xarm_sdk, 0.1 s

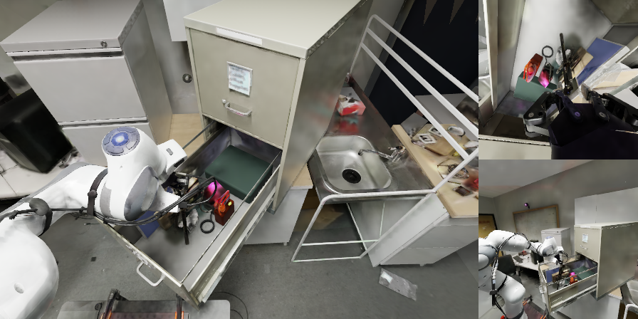R 441 -126 379, 34 -2 -94, 8 100 0, 52. Camera 8 -340 1006, 66 1 -75, 0 -100 0
arm.set_servo_cartesian([440.6, -125.5, 378.6, 179.8, 19.9, 175.4])
arm.set_gripper_position(507)

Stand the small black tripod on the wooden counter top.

arm.set_servo_cartesian([455.9, -128.8, 348.4, 180.0, 19.7, 175.6])
